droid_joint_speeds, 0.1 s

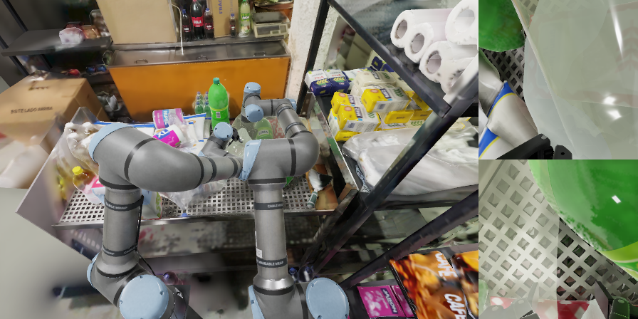R joints 94 -35 51 -104 -83 49, 808 -27 41, -2 12 -99, -72 -69 -7, 70. L joints 59 -59 104 -152 -68 16, 691 113 48, 43 19 -88, -59 -69 -43, 0. Camera -120 -25 940, 65 2 -76, 1 -100 -2

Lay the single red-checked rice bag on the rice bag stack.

[0.06, -0.02, 0.18, -0.24, -0.11, 0.03, 0.20, -0.01, 0.10, 0.01, -0.11, 0.00, -0.01, 1.00]
